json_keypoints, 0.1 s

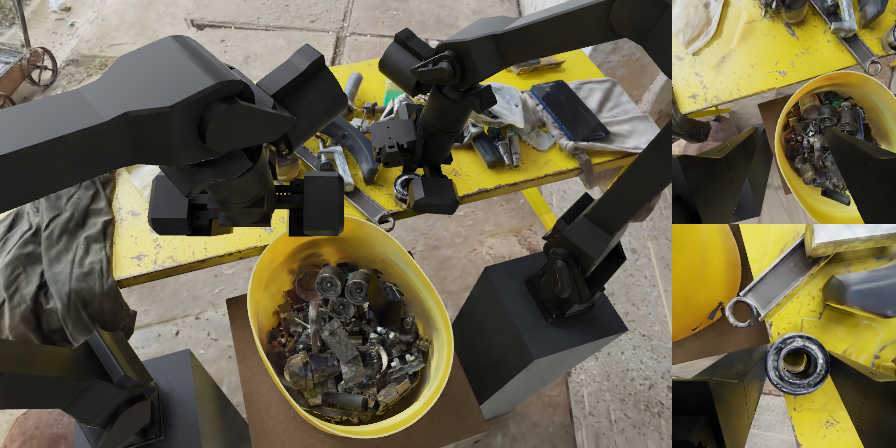R 215 -147 24, 1 18 -98, 97 -23 -3, 50. L 129 88 145, 25 -6 -97, -28 -96 -1, 62. Camera -171 89 592, 52 -16 -84, -28 -96 1
{"right": {"points": [213.8, -168.3, 141.6, 180.6, -138.9, 24.7, 249.1, -155.3, 22.4]}, "left": {"points": [99.3, 95.2, 261.1, 117.7, 48.5, 144.6, 140.3, 127.3, 145.4]}}

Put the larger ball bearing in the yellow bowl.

{"right": {"points": [213.7, -168.1, 141.4, 200.9, -143.5, 23.8, 228.7, -150.2, 22.9]}, "left": {"points": [99.3, 96.4, 261.5, 117.4, 48.3, 145.3, 140.2, 128.9, 145.6]}}
